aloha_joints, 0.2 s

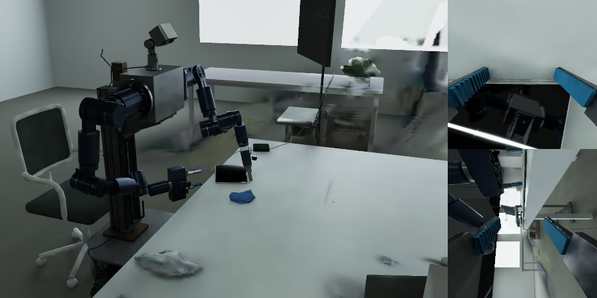R joints 85 -87 6 74 56 36 -145, 186 63 8, 59 81 0, 0 -1 -100, 62. L joints -112 -106 148 -90 2 113 -78, 418 167 19, 20 8 -98, 35 -94 -1, 91. Camera 953 -1675 852, -32 88 -34, 94 34 0
[-1.955, -1.848, 2.579, -1.569, 0.033, 1.965, -1.368, 0.99, 1.481, -1.510, 0.113, 1.290, 0.973, 0.636, -2.535, 0.67]

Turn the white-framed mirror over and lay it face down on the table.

[-1.895, -1.855, 2.640, -1.641, 0.061, 1.992, -1.295, 1.00, 1.496, -1.554, 0.121, 1.254, 0.987, 0.624, -2.547, 0.66]
